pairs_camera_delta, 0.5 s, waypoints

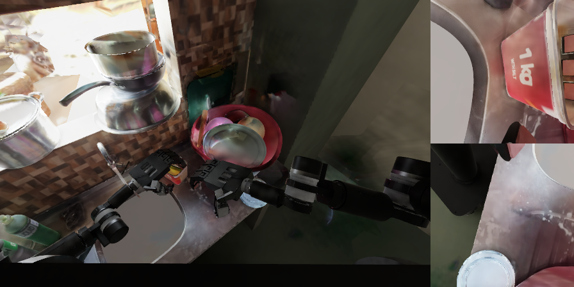R 9 222 697, -76 63 17, 1 -25 97, 112, tips -37 85 167, 54 203 221, 53 231 197, 52 250 165. L -205 172 888, 93 30 21, 1 57 -82, 86, tips -26 -96 159, 1 -186 191, -4 -210 166, -5 -227 136. Base. Camera 862, -1 -66 -75

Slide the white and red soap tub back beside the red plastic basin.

R: rotation rx=+0.0 ry=+0.0 rz=+0.1 grip=-1 thumb thumb_x=+0 thumb_y=+0 thumb_z=+0 middle middle_x=+1 middle_y=+0 middle_z=+0 ring ring_x=+1 ring_y=+0 ring_z=+0 | L: position x=+4 y=-3 z=+2 rotation rx=+0.3 ry=+2.7 rz=+3.5 grip=-1 thumb thumb_x=+1 thumb_y=+0 thumb_z=-1 index index_x=+0 index_y=+0 index_z=+0 middle middle_x=+0 middle_y=+0 middle_z=+0 ring ring_x=+0 ring_y=+0 ring_z=+0 | base forward=+0 left=+0 turn_left=+0.0
